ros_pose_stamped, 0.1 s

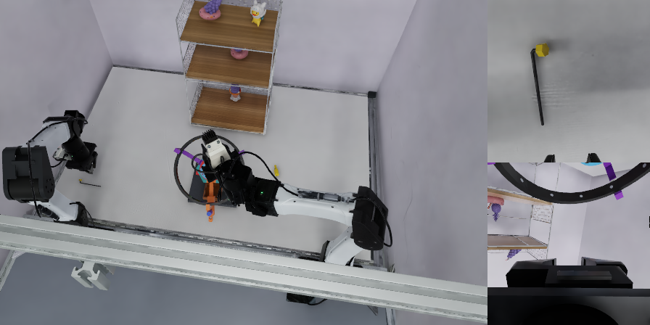R 193 -4 344, 81 58 -11, -59 80 -14, 31. L 218 433 71, 3 -4 -100, 100 -7 3, 20. Camera -390 -180 1202, 53 7 -84, 15 -99 1
right_pose: {position: {x: 0.1929, y: -0.0042, z: 0.3442}, orientation: {x: -0.279, y: 0.691, z: 0.156, w: 0.648}}
right_gripper: {position: 0.0307}
left_pose: {position: {x: 0.2185, y: 0.4333, z: 0.0713}, orientation: {x: 0.733, y: 0.680, z: -0.002, w: 0.023}}
left_gripper: {position: 0.0200}

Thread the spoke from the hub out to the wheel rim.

right_pose: {position: {x: 0.1927, y: -0.0040, z: 0.3441}, orientation: {x: -0.279, y: 0.691, z: 0.157, w: 0.648}}
right_gripper: {position: 0.0312}
left_pose: {position: {x: 0.2013, y: 0.4393, z: 0.0705}, orientation: {x: 0.714, y: 0.700, z: -0.014, w: -0.011}}
